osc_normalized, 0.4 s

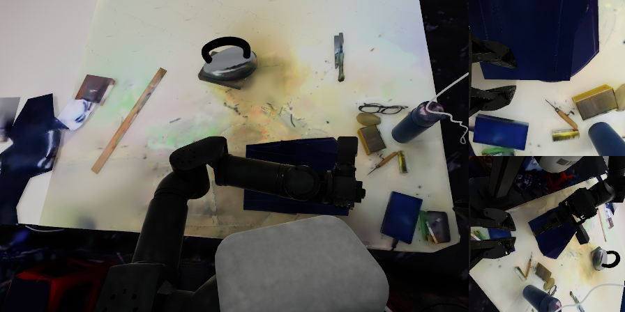R 226 -363 220, 22 66 -72, 85 -49 -19, 10. L 280 -183 22, 11 -26 -96, -13 -96 24, 34. Camera 156 2 854, 27 20 -94, 6 -98 -19

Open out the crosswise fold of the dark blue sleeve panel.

[0.000, 0.000, 0.000, 0.000, 0.000, 0.000, 0.79, 0.002, 0.003, -0.004, 0.000, 0.000, 0.000, 0.27]
